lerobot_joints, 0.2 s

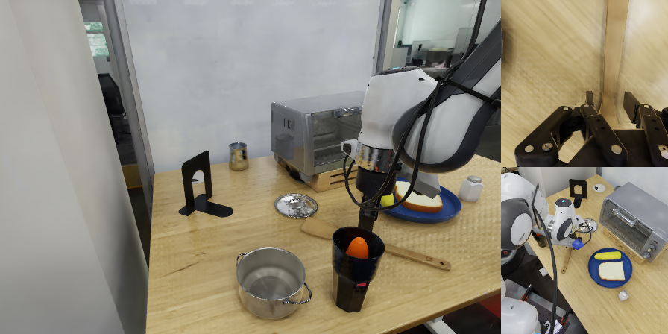R joints 14 12 -9 -142 2 155 -13, 477 34 28, 0 -2 -100, -27 96 -2, 43. Camera 304 548 417, 66 -63 -42, -70 -72 -3
{"j1.pos": 14.2, "j2.pos": 12.5, "j3.pos": -9.4, "j4.pos": -141.7, "j5.pos": 1.5, "j6.pos": 155.5, "j7.pos": -13.4, "grip.pos": 48}

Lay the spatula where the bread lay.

{"j1.pos": 13.1, "j2.pos": 14.8, "j3.pos": -7.9, "j4.pos": -140.8, "j5.pos": 4.6, "j6.pos": 156.8, "j7.pos": -15.7, "grip.pos": 48}
